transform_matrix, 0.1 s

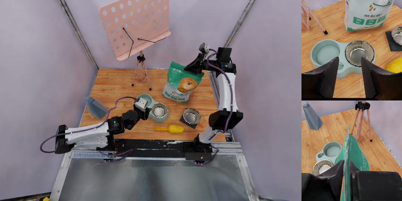R 387 -191 388, 35 92 -18, 93 -36 -2, 9. L 195 49 232, 82 -52 -21, -54 -84 -1, 44. Camera -177 9 941, 51 2 -86, 2 -100 -1
right matrix: 0.086 0.933 0.349 0.387 0.157 -0.358 0.920 -0.191 0.984 -0.024 -0.177 0.388; gripper: 0.009
left matrix: 0.174 -0.538 0.825 0.195 -0.120 -0.843 -0.525 0.049 0.977 -0.008 -0.211 0.232; gripper: 0.044

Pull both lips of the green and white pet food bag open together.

right matrix: 0.089 0.930 0.357 0.396 0.163 -0.367 0.916 -0.195 0.983 -0.024 -0.184 0.388; gripper: 0.000
left matrix: 0.174 -0.537 0.825 0.195 -0.121 -0.843 -0.523 0.049 0.977 -0.009 -0.212 0.232; gripper: 0.043
